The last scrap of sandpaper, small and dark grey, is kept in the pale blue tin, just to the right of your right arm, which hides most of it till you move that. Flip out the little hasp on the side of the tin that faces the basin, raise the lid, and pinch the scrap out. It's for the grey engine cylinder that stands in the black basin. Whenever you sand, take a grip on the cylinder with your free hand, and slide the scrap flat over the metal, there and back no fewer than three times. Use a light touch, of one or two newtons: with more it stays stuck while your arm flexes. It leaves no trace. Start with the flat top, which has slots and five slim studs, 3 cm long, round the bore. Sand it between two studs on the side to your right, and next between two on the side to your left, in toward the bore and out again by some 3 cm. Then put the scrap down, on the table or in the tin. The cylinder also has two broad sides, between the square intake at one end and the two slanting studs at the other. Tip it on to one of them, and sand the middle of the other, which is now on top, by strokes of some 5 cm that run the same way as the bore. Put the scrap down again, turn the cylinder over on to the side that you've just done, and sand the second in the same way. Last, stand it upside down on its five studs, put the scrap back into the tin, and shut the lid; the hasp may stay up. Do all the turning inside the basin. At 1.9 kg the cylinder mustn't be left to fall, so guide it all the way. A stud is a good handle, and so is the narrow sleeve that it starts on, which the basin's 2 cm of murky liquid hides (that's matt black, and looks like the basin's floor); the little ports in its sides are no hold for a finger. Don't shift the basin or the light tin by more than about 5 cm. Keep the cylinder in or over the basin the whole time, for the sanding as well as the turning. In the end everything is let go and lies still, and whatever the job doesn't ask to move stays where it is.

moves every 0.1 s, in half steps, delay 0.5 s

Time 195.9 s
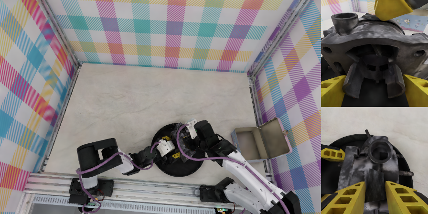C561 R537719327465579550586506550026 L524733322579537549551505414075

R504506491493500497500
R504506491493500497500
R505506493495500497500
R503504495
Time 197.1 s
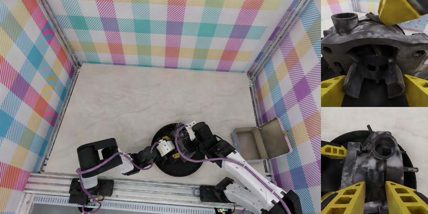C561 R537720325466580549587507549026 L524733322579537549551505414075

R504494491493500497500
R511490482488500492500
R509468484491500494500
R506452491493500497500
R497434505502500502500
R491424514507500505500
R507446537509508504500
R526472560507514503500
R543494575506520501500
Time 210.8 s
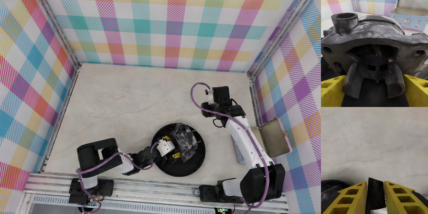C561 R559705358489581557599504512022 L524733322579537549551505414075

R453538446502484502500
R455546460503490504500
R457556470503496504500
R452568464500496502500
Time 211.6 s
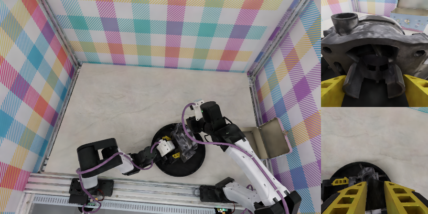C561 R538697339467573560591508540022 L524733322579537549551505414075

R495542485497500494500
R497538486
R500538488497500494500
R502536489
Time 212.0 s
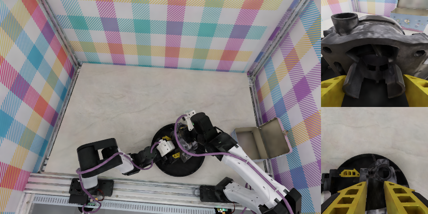C561 R531705331463574556588509547022 L524733322579537549551505414075

R502534491
R500536490499500494500
R500536490497500494500
R503532493497502494500
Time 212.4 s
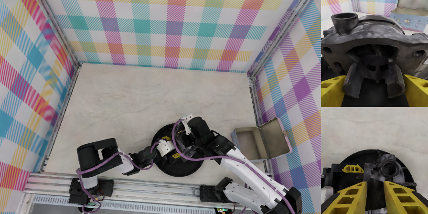C561 R529709328462575554587509549022 L524733322579537549551505414075

R506526497499504494500
R506524499499504494500
R506524501499504494500
R506524501499504494500
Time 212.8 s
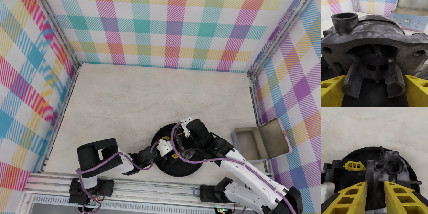C561 R529711326461576553586508551022 L524733322579537549551505414075

R506526501499504494500
R506522501499504494500
R504516501
R502508502
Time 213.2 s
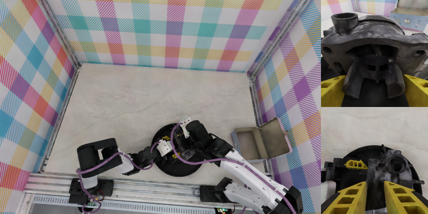C561 R528711326461576552585508551022 L524733322579537549551505414075

R500506502
R500506500
R500506500
R500506500
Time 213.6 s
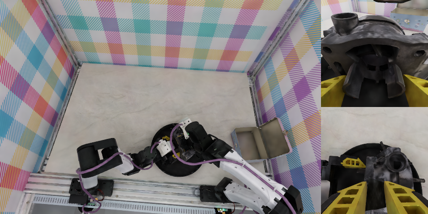C561 R529713326463576553586507550022 L524733322579537549551505414075

R500506500
hold
hold
hold
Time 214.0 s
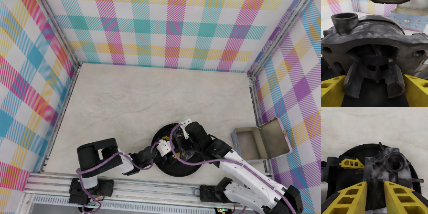C561 R529714326464576554587506549022 L524733322579537549551505414075

hold
R494500501500500502500
R486500503503500504500
R488510500
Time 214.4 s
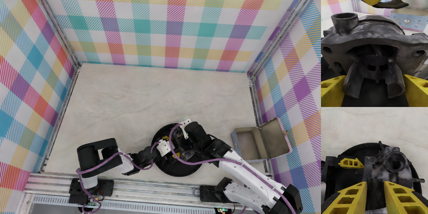C561 R529714326464577553587506549022 L524733322579537549551505414075

R491518496500500500500
R496514499
R494504503500500502500
R497504505
R500510500500502502500
R502510500
R502504500
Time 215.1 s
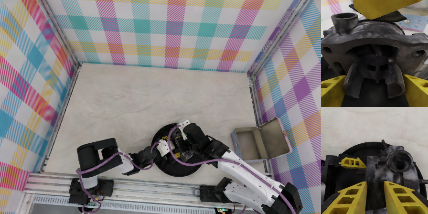C561 R528717325464577553586506550022 L524733322579537549551505414075

R513504506498500498500
R528508507
R542510514
R548510515496498499500
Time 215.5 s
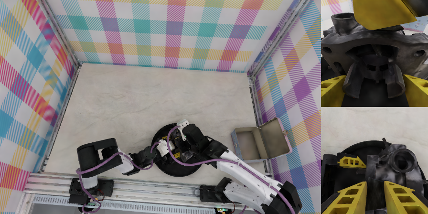C561 R528718325464577552586507550022 L524733322579537549551505414075

R559512521497498494500
R566512524498498492500
R554512516498496492500
R540510506499492494500
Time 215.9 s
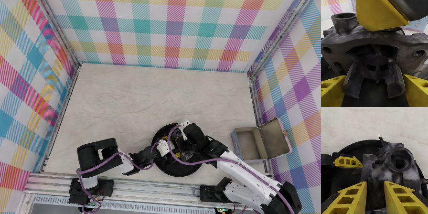C561 R529719326464577552587508549022 L524733322579537549551505414075

R510508490497490494500
R488506478497490496500
R471504467495492497500
R460502461495492497500
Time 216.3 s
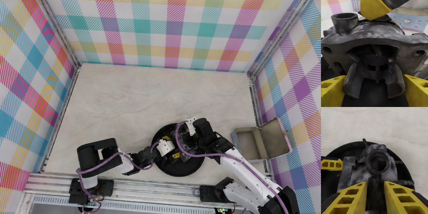C561 R537720331465577553588509546022 L524733322579537549551505414075

R446502453492492502500
R432502446489490508500
R432502444486488511500
R443504450484490511500
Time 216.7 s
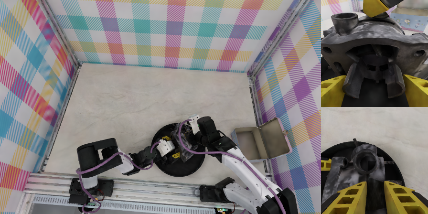C561 R540720333467577554588505546022 L524733322579537549551505414075

R473506467483494509500
R501506485485496507500
R520508498487496505500
R531508504487494505500
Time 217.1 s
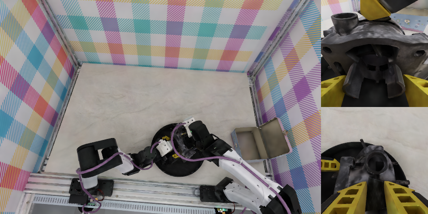C561 R535719330471576558589499546022 L524733322579537549551505414075

R545510512490494500500
R559512521495498495500
R549512513495494495500
R531512502493488497500
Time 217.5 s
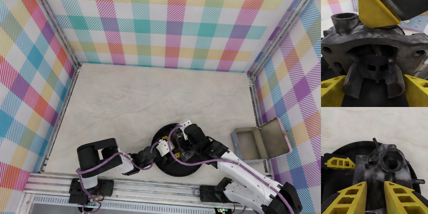C561 R531719328467576556588503548022 L524733322579537549551505414075

R502508487494486499500
R481506475494488499500
R463504465494488499500
R454504460494492499500
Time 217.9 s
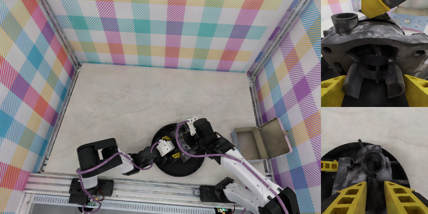C561 R538719332467577555589507544022 L524733322579537549551505414075

R453502456492496500500
R437502449489492506500
R434502446486490511500
R441504450484490511500
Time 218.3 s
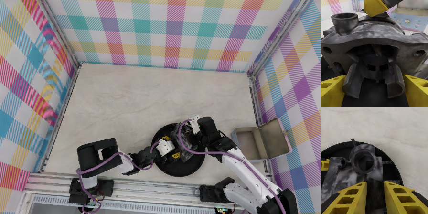C561 R540720333467577555588505547022 L524733322579537549551505414075

R469506467483492509500
R497506484485494507500
R515508495485494507500
R527508503485492507500
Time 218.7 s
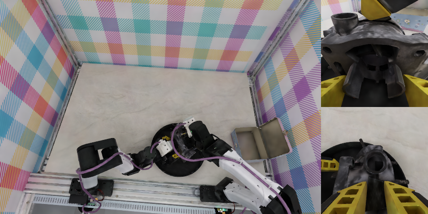C561 R535719330471576558589499546022 L524733322579537549551505414075

R541510510488492502500
R554512518493496495500
R547512511495494495500
R529510501493488497500
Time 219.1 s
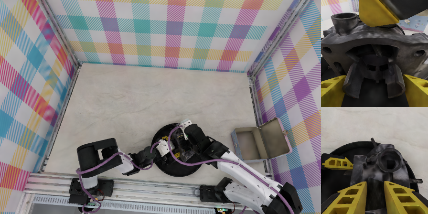C561 R531719328468576556588502547022 L524733322579537549551505414075

R501510485493486497500
R481508475494488499500
R463506465494488499500
R455504460494492499500
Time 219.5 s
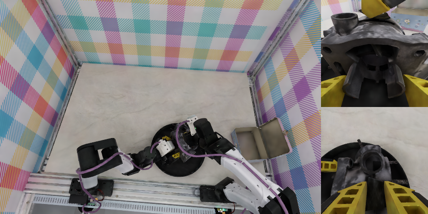C561 R538719332467577555589506544022 L524733322579537549551505414075

R457502459494496499500
R446502453491496504500
R439502449485492509500
R444504452483492509500
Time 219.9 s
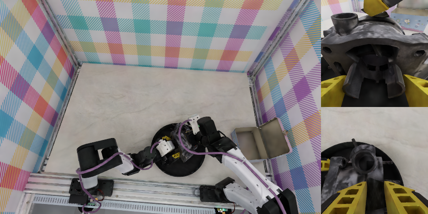C561 R539720332466577554588506547022 L524733322579537549551505414075

R500500500500500500500
R500500500500500500500
hold
hold
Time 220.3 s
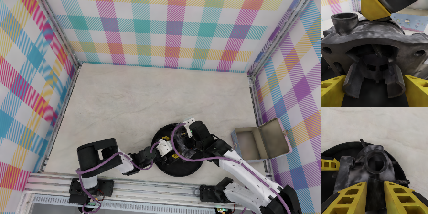C561 R535719330471576558589499546022 L524733322579537549551505414075

hold
R501498496496496501500
R504494491493496497500
R501482496498498498500
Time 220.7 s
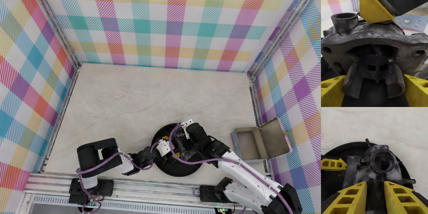C561 R533719329471576558589499546022 L524733322579537549551505414075

R500468500500498500500
R500468500
R498470500
R498474500
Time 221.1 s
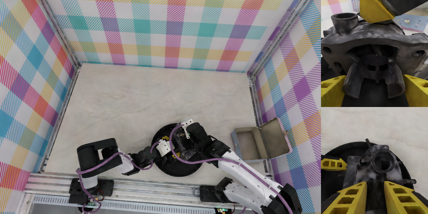C561 R533719329470576558589500546022 L524733322579537549551505414075

R498478500
R498476500
R498476500
R498480500
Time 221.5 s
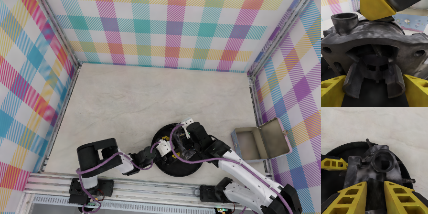C561 R534718329470576557589500546022 L524733322579537549551505414075

R500488500
R502494500
R500496500
R500496500
